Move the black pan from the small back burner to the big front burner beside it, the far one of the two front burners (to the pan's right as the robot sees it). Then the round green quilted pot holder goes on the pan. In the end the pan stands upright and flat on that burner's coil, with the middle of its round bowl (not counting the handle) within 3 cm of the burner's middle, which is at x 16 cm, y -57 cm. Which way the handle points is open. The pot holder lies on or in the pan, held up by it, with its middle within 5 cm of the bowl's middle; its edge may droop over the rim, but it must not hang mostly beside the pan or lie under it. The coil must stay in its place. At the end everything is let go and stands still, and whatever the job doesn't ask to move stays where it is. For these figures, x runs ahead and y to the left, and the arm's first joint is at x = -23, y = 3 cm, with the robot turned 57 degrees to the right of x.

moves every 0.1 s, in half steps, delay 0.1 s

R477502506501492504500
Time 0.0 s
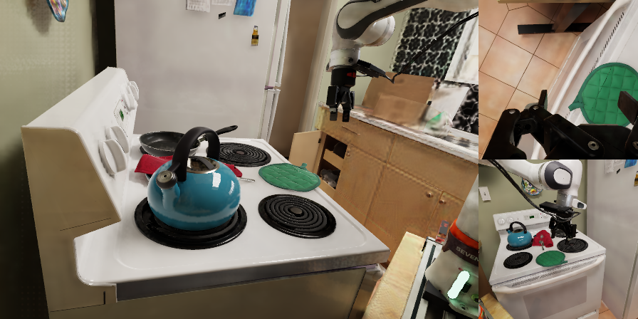C521 R586547467508597475429488431088e644454386

R454506514502484509500
R425508522506474513500
R406510527505468516500
R405508528504470517500
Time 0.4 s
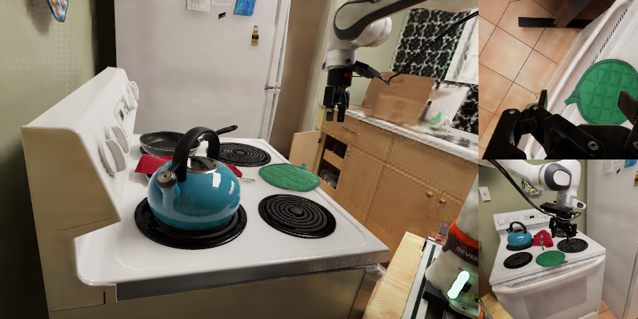C521 R581548468506597478435487425088e643455387

R400506532504468517500
R398506536502468519500
R404504534503470516500
R401506537504468517500
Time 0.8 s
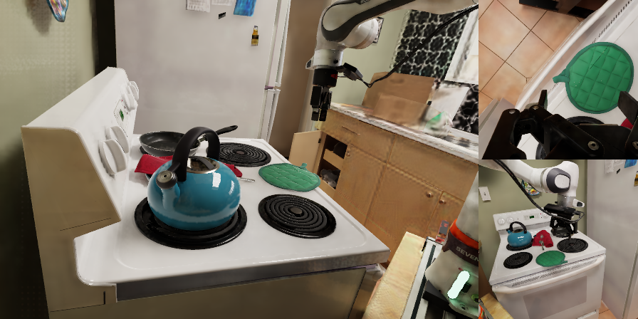C521 R569550471502598482448485416088e638456390

R397506538502466519500
R401506534502468519500
R400506535502468519500
R397506538504468517500
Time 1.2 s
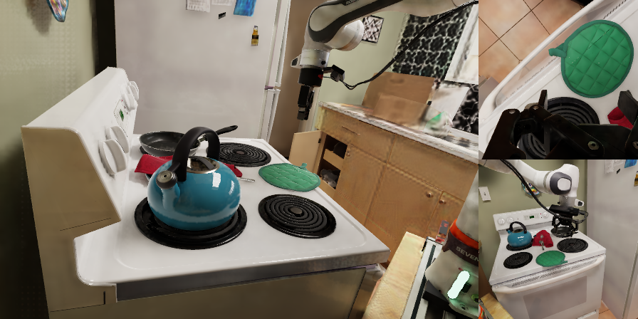C521 R556552475496599484464484408088e632457395

R400504535504468517500
R397506535504468517500
R394506537505466519500
R400506535504468517500
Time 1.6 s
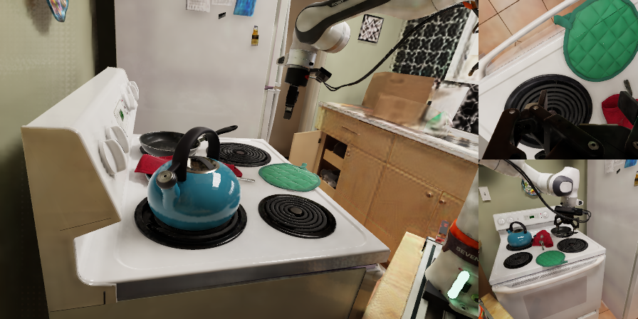C521 R543553479491599486480484403088e626460399

R395506536504468520500
R392506539504466520500
R398506536505468519500
R395506539505468519500
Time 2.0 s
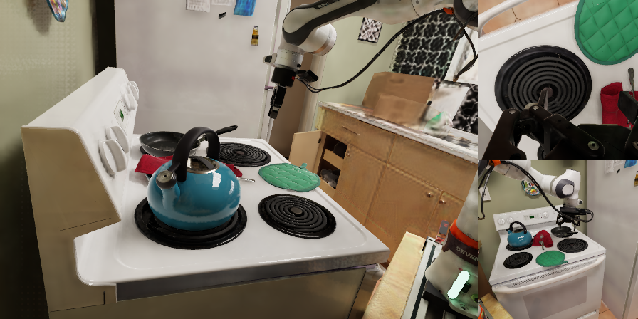C521 R531554482485598486497486401088e620463404

R392506539504466520500
R397504538502468519500
R393506540504468520500
R392506541504466520500
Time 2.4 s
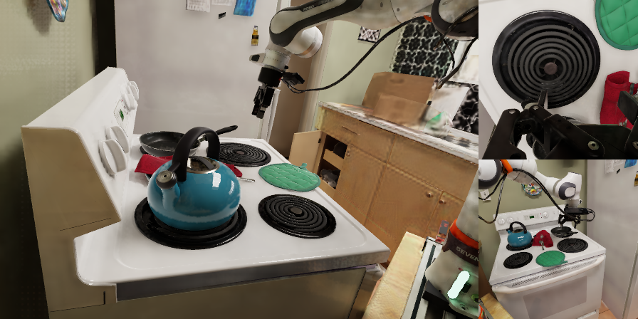C521 R518556486480597486514489402088e613469409

R398506539504468520500
R399504541504470520500
R406504540502472519500
R414500537502474519500
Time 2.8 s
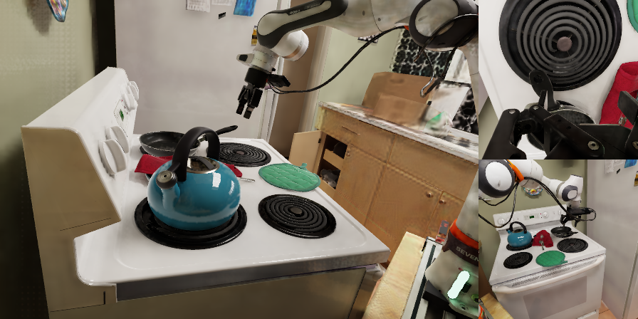C521 R505558489475596485529493405088e607475415

R426500532501478517500
R443498525500482513500
R452494521499486511500
R457492517498486510500
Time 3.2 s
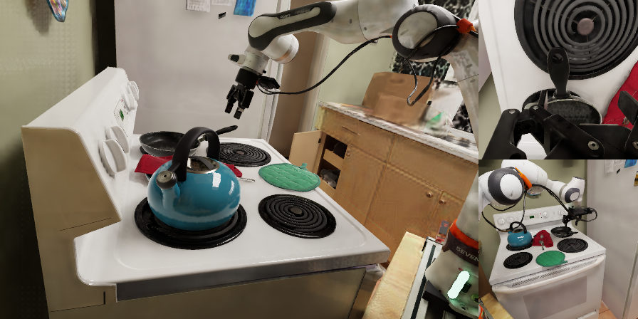C521 R497559492471595486539498408088e602481419

R462492513496488508500
R465492511496488508500
R468494511496488508500
R469494510496488508500
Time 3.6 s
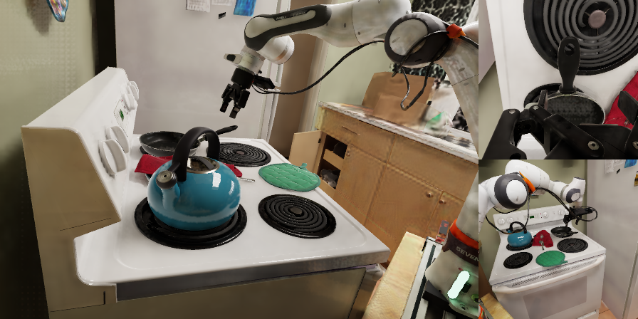C521 R493559494470594485543499410088e600485421

R469494510496490508500
R475492507495492507500
R481492505495494507500
R485490504495494507500
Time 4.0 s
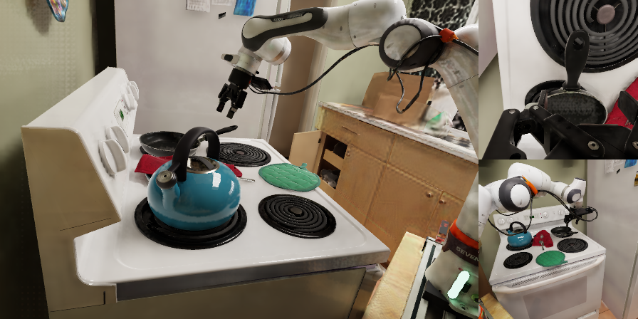C521 R490560495469594485545501411088e599488422

R488490502494494505500
R488490502495496504500
R490490500495496504500
R491492502497496505500
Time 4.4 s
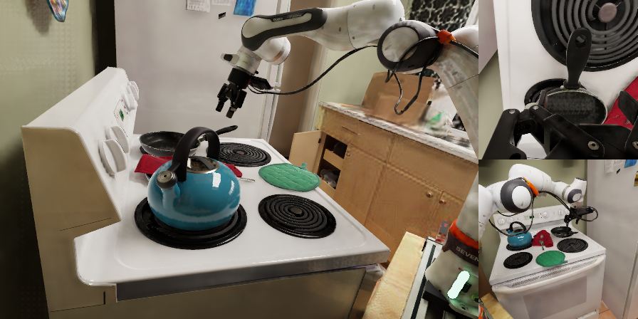C521 R489559495468593484546500411088e598489423

R494496502
R497498503
hold
hold
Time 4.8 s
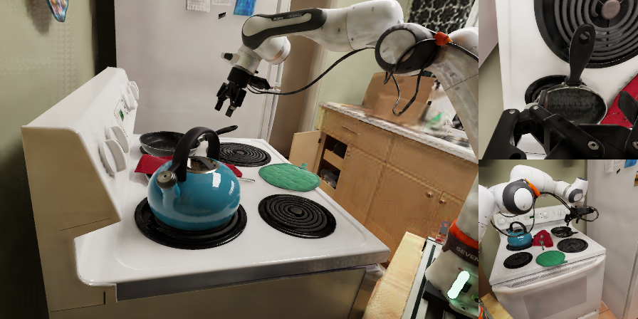C521 R488559496467593482548500412088e598490424

hold
hold
hold
hold
R494528492495502507484
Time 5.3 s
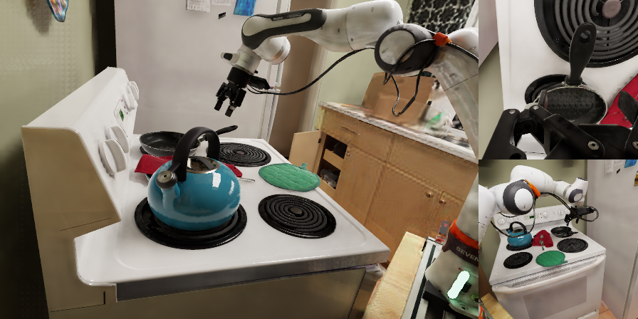C521 R488559495467592482548500412088e598490425

R484556487491502515484
R478582482489502522470
R476600483487502526480
R487576487492502519485
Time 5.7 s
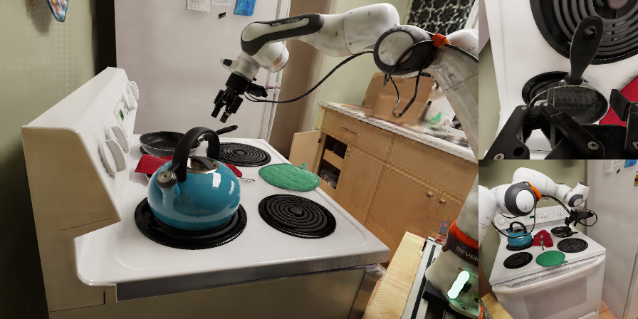C521 R485565493460589477548499412070e598491426

R492558491496502514486
R494542492499502508495
R492536491501502507493
R492540491502502506500
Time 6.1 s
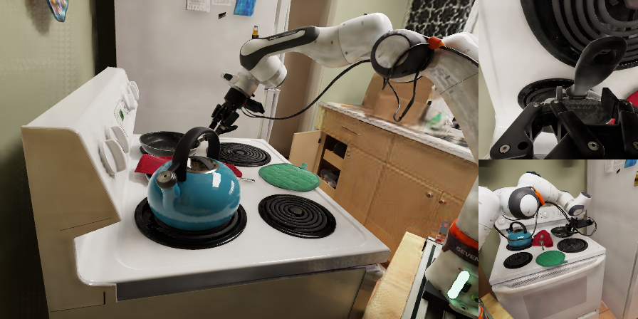C521 R483575492454585473548498412053e598494428

R495534494
R500524497
R502514499501504502460
R503506500503504500460
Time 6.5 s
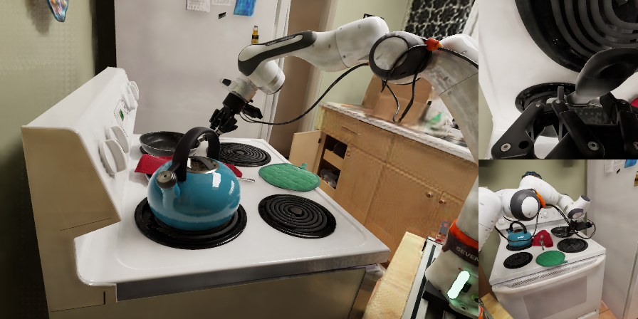C521 R482579491453584472548498413049e597495428

R503504500503504500460
R504506499503504500461
R506506498503502500471
R506504498503502500475
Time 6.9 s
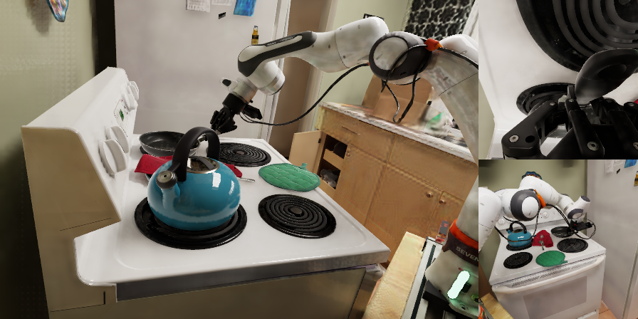C521 R481579491452584473548499412025e597495428

R507504497502500499475
R506502498502500499475
R506502498
R504500499
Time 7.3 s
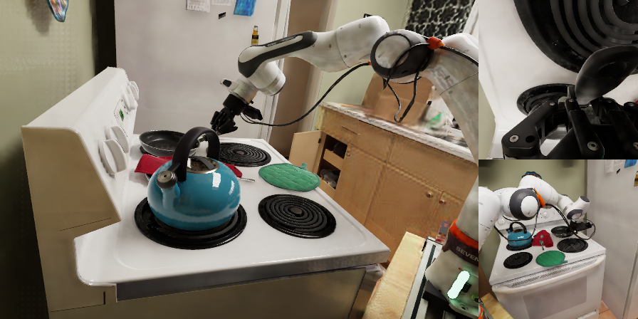C521 R482579491452584474547500412024e598494428

R504500499
hold
R503486500498498504490
R503470500496498508490
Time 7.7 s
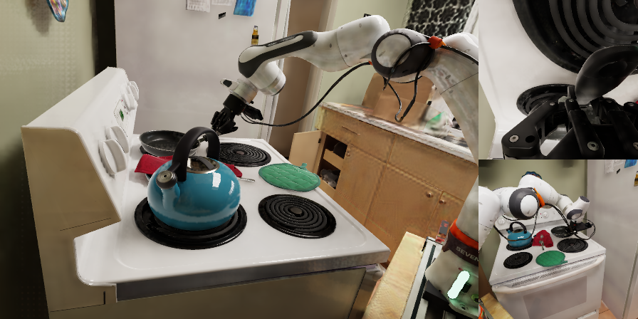C521 R482579491452584474547500412024e598493428

R506452501493500511490
R507434502492500512490
R508418501492500512490
R512410498492500512490
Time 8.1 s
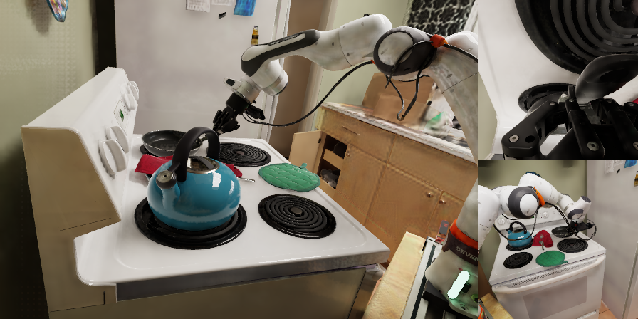C521 R484577492450582474547500412025e600492428

R507424492493498511490
R501442489493498508490
R497460487492498506490
R494468487494498505490
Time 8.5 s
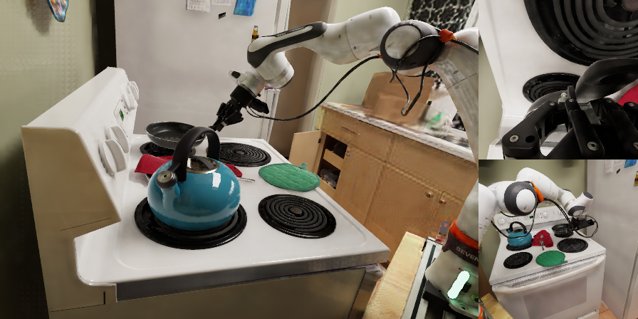C521 R486570493447581474547501412024e602489428

R493472488494498505490
R492470491494500505490
R492470493494500505490
R496476498
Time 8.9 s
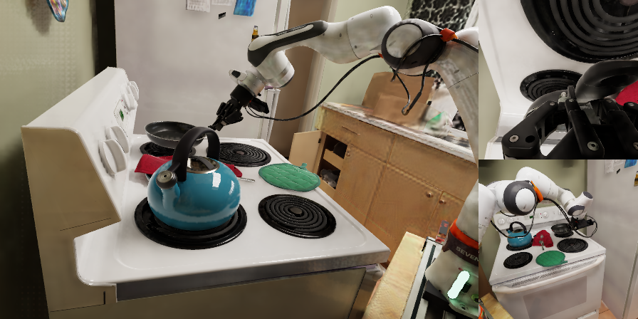C521 R485569492447580472547500412024e603488427

R496486501
R497496503
R495502504
R495504504
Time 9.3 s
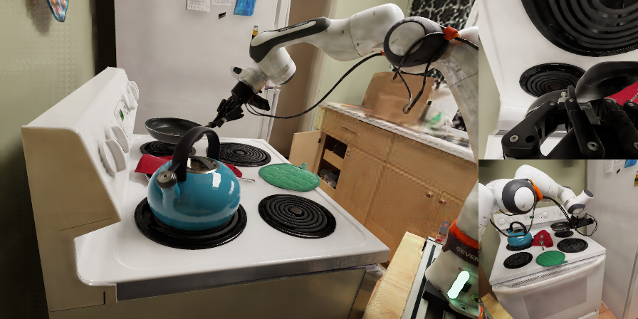C521 R485566492446579471547500412024e604487427

R495504504
R495504504
R495504504
R495504504
R495504504
R495504504
R496502501
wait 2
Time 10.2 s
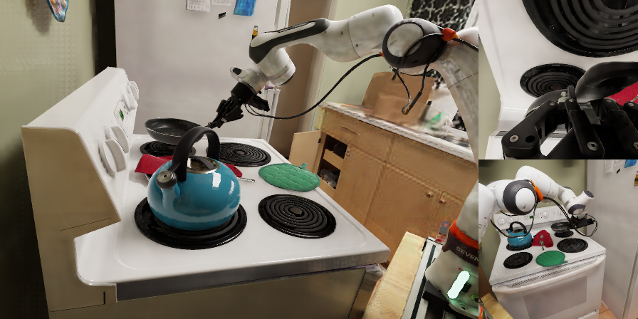C521 R485567492445578471547500412024e603488428

hold
hold
hold
hold
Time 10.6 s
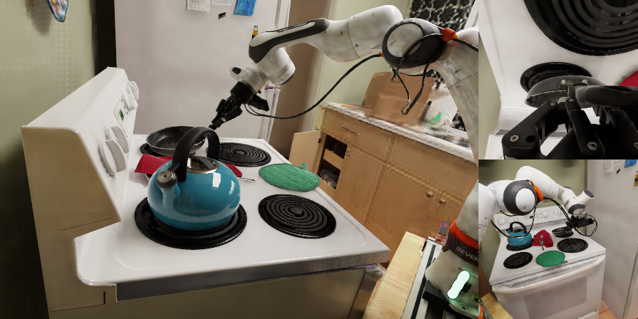C521 R485566492445578470547500412024e603488428

R497518500
R493528498
R490534498502500496490
R489538499
R487540497
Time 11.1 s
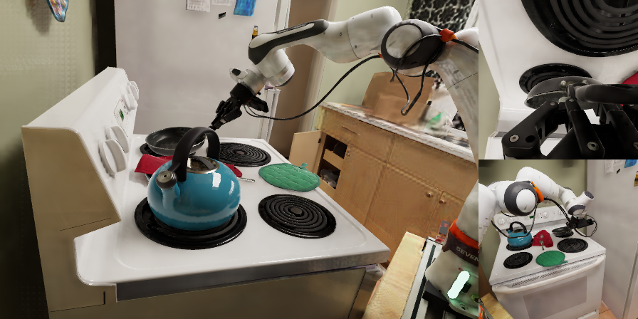C521 R484568491445578470547499412024e603489428

R487538500
R490536503506500498490
R492534506506502498490
R492536506507502497490
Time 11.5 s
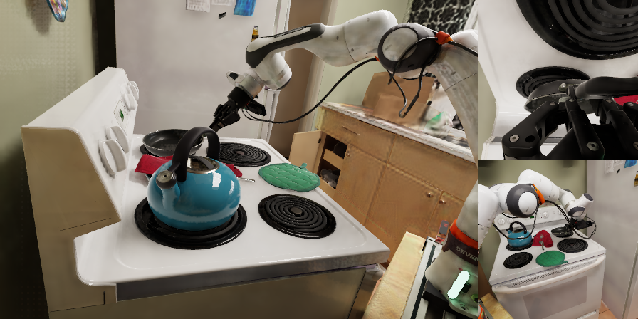C521 R483571490446578469548498412024e602491429

R495534507507502497490
R495530507507502497520
R495524507507500497520
R498520507507500497520
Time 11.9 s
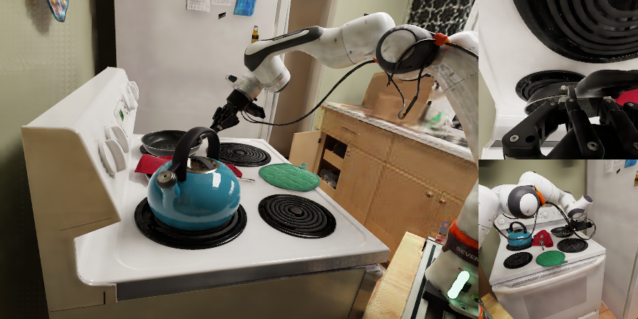C521 R482574490446578469547498412027e601492429

R499518508507500497514
R502518509507500497505
R502520509507500497500
R503520507507500497500
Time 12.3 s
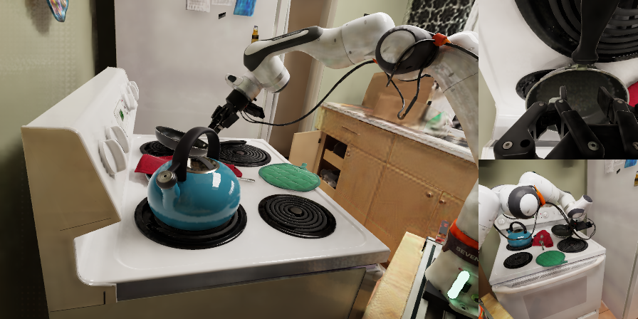C521 R482574490446578469547498412044e601492429

R504516505505500496500
R504510502
R504504502
R504500502
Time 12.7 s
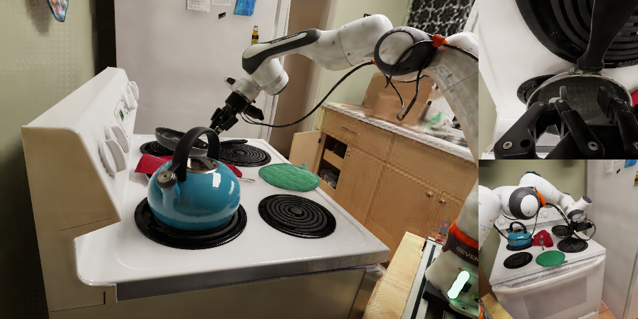C521 R482576491447580471547500412044e600493429

hold
hold
hold
hold
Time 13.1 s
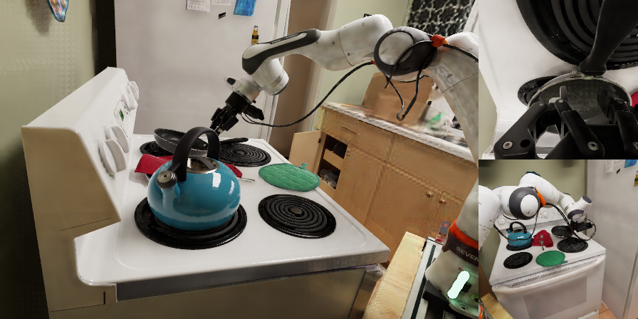C521 R482576491447580471547500412044e600493429

hold
hold
hold
hold
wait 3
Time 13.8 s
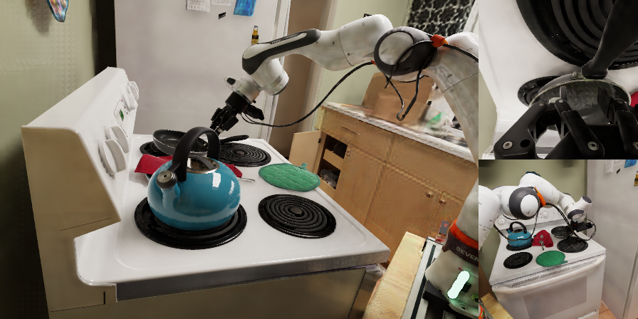C521 R482576491447580471547500412044e600493429

hold
hold
hold
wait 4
R511504491500502503513
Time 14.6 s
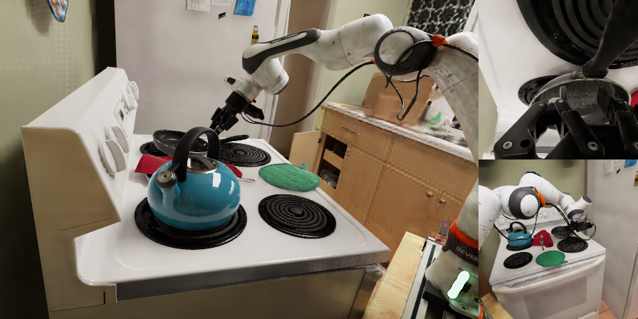C521 R482576491447580471547500412044e600492429

R520508484497504505513
R525518483495504509512
R526522484493504513500
R525526493494502515500
